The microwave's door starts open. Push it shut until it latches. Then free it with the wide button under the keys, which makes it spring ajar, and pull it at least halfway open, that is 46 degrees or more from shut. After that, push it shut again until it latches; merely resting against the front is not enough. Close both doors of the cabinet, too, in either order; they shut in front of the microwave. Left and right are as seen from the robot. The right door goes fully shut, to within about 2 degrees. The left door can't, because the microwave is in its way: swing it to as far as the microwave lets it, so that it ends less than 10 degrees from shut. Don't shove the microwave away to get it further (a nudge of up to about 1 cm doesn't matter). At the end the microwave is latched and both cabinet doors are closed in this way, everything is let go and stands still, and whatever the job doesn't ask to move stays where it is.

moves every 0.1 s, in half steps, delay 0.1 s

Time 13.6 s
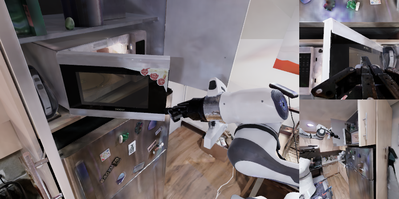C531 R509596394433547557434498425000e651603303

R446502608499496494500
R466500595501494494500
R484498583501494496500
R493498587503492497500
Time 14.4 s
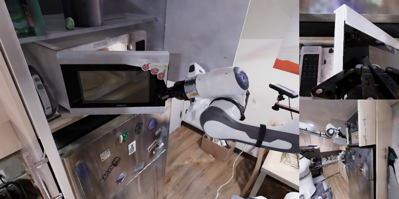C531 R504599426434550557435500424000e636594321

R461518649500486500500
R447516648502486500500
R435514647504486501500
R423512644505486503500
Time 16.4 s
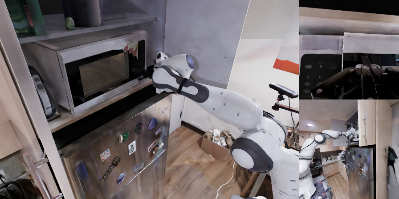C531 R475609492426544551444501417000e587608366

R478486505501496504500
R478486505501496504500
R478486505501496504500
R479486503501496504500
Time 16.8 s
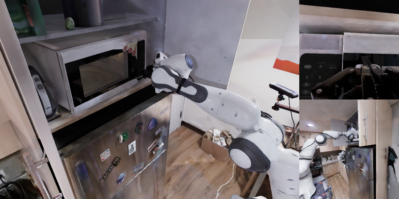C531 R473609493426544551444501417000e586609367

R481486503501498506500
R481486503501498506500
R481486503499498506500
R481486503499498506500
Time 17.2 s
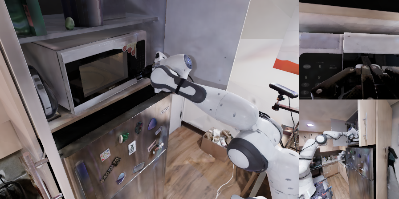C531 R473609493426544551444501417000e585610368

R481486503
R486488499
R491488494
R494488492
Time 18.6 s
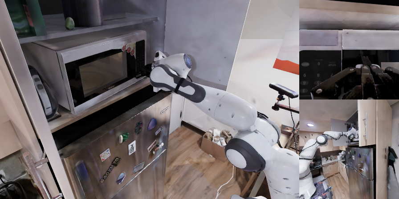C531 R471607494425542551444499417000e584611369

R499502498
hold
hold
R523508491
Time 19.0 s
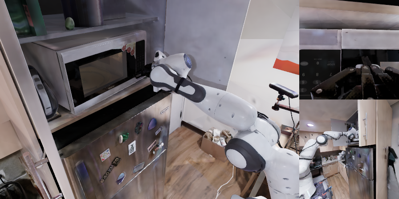C531 R471607493424542550444500417000e584611369

R549512485
R569526503501492502500
R587542524503486505500
R591554547503482505500
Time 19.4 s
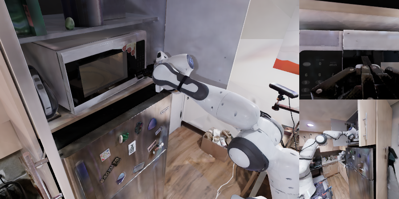C531 R474608494422541548448499415000e587610369

R588564561503478505500
R570558552503480503500
R552548548503482503500
R524536537504490501500
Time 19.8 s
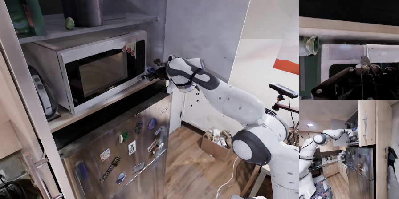C531 R486615503416537539458499409000e592610373

R501524529
R486516525
R482512522
R486510525
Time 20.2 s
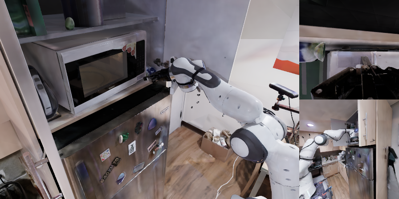C531 R487618506414536536461500408000e593612377

R489510526
R492510525
R492508525
R494508523496504499500
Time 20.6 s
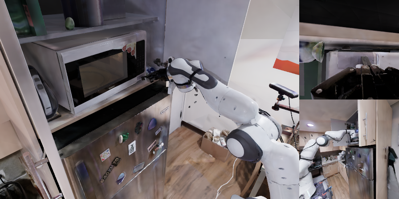C531 R485618508413535536462502407000e591615380

R495508521494504499500
R497510522494506499500
R497510520495506497500
R499510520495506497500
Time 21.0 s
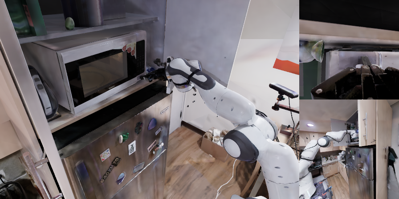C531 R483618509413534536463501407000e589617381

R500510518495506497500
R499510520495506497500
R497510520495506495500
R513506507497506495500
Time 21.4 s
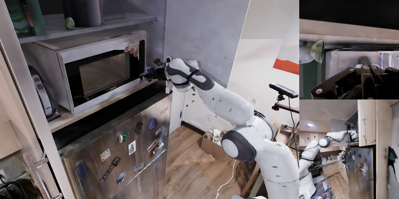C531 R482618510413533535463500407000e589619383

R529500493497506495500
R531486481497496495500
R532472471497486497500
R525466465497478497500
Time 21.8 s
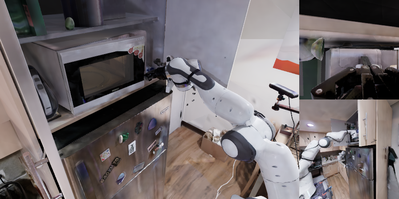C531 R482616509412534533465500407000e589619383

R514456466498474500500
R509470480500482500500
R505488495500490498500
R501506506
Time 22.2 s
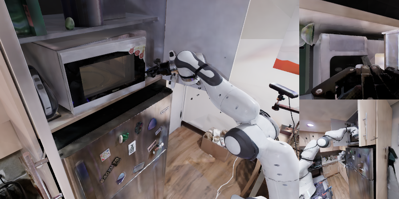C531 R485610504409533523476500403000e592618384

R498516510
R500518510
R501516511
R504512509
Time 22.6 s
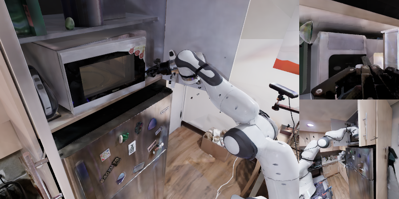C531 R484609503408533521478500402000e592619385

R504506507
R503504503
R504502501
hold
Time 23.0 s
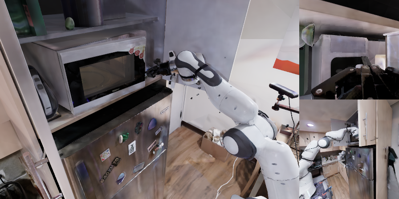C531 R484610504408534521478500403000e592620386

hold
R482504489
R463504476
R459504465
R464502460
R484504463
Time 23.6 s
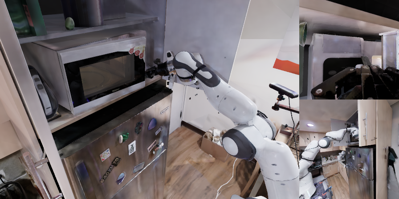C531 R481611502408534520479501402000e591620385

R500506459
R512506443
R524506430
R541508411498502500500
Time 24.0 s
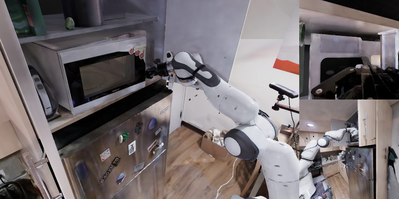C531 R481611501409534522476501403000e591618383

R553508396499502498500
R565510378497506495500
R576514366495508495500
R582518351496510491500
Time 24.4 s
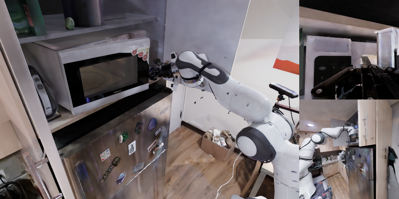C531 R488610493410536524474500403000e598607372

R587524338497512489500
R586528328497512489500
R585530321494514490500
R577532315496516493500
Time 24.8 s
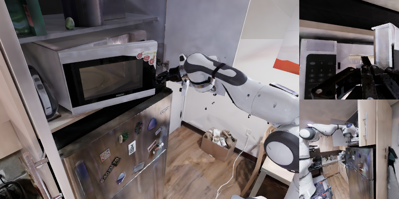C531 R497609480413539529469501405000e607597357

R571534314495516495500
R561534311497516497500
R553534311498516500500
R542534323500516500500
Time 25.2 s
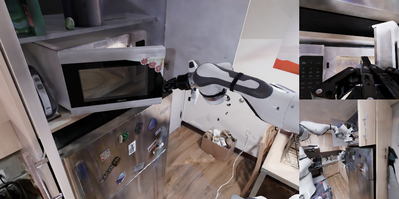C531 R506609456416541536461500408000e622592335

R535534334500516500500
R528532363500512498500
R525532389500510498500
R539528417500508498500
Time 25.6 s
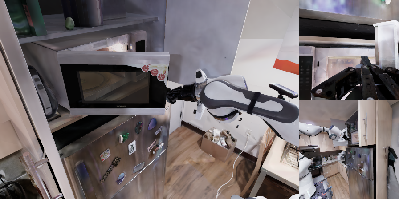C531 R508609435418540541455500411000e632594320

R556524440500510500500
R586516445501512502500
R605510442503512503500
R602504420507514506500
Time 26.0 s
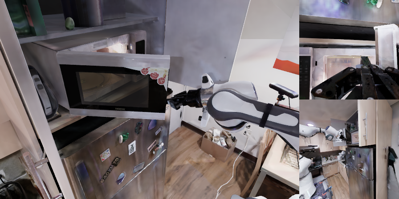C531 R513609427418539543453499412000e638597311

R592502403506516508500
R545504392508516508500
R507508388508516508500
R474512395508518508500
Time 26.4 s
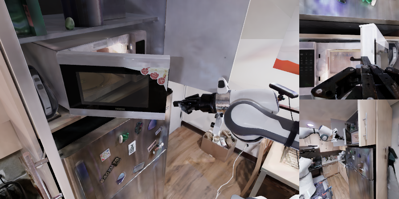C531 R521604415418533548449499414000e646603299

R459512406508518508500
R446510435510520511500
R438508460512522511500
R438508493510522511500
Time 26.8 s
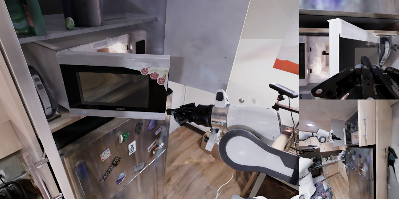C531 R512602399420526554444500417000e644607291

R436510515508520510500
R456506526504514507500
R477504527502510507500
R492502523501506504500
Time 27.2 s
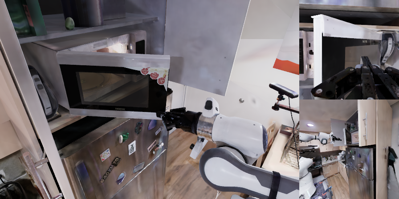C531 R503603397423520560439501421000e636605290

R502502515501506504500
R506502508
R507504506
R507506504
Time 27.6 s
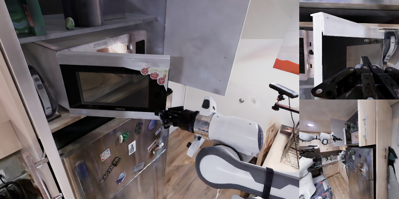C531 R502602399423519561438500422000e635604292

R505506503
R505506503
R506506501
R504504499
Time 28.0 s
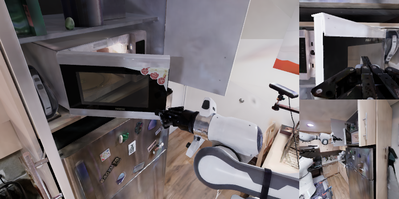C531 R502602400424518562437499423000e634604292

R504504499
R504504499
R504502499
R504502499
R503500497
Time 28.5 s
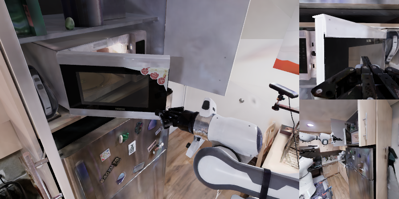C531 R502603400424519563436499423000e634604292

hold
hold
hold
hold
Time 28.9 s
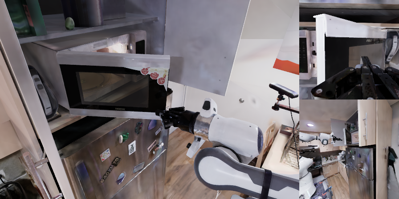C531 R503603400424518563436500423000e634604291

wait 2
R492502523
R488500547
R486500573499498498500
R479498592
R475494593499494498500
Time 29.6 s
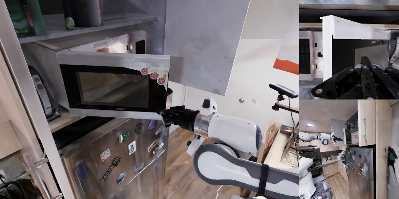C531 R504604405425519564435500424000e634602295

R472492590499494498500
R471492600499492498500
R472490613499492496500
R470490637498490493500
